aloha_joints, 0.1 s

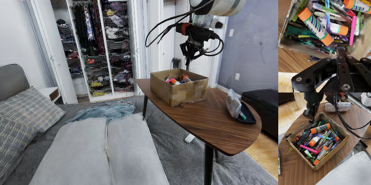R joints -29 -1 30 -115 6 132 60, 628 26 166, 27 6 -96, 84 47 26, 0. Camera 47 463 315, 88 -26 -40, -31 -95 -4
[-0.506, -0.012, 0.524, -2.012, 0.110, 2.295, 1.055, 0.00]

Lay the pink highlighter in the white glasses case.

[-0.503, 0.075, 0.534, -1.952, 0.078, 2.349, 1.076, 0.21]
